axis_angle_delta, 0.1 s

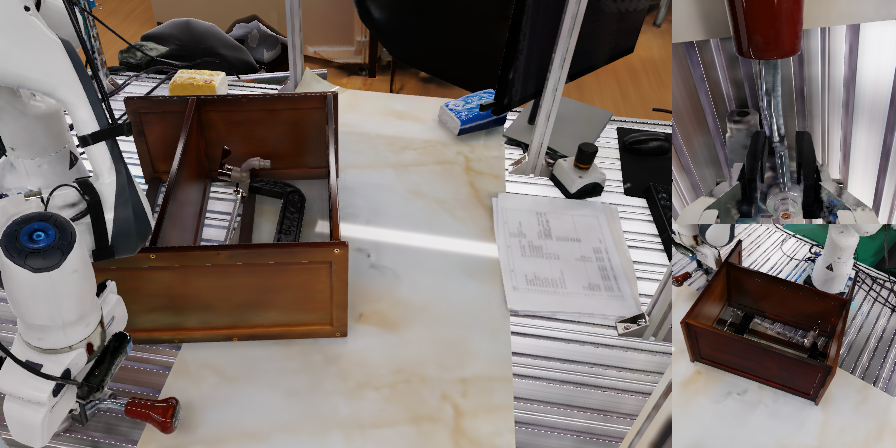R 273 -418 39, -14 2 -99, -9 -100 0, 22. Camera 695 -801 782, -14 73 -67, 98 19 0

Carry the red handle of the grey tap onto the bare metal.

position: -0.1 0.2 1.8; rotation: 0.39 0.54 -0.74 0.3; gripper: 2.6
